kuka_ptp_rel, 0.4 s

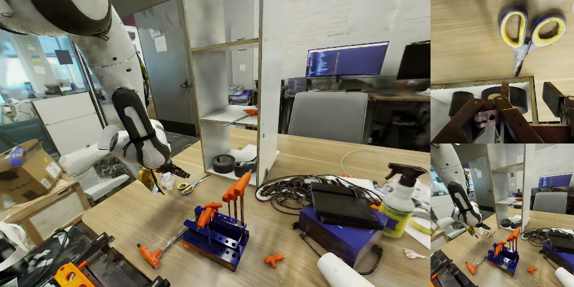R joints 10 41 10 -117 -126 149 147, 595 190 98, 66 -13 -74, 18 98 -1, 40. Camera 134 -344 553, 73 54 -42, 56 -82 -8

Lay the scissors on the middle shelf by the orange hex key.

PTP_REL {A1 -1.97, A2 6.76, A3 0.87, A4 7.15, A5 -1.00, A6 0.06, A7 -1.84}
GRIP(40.4)
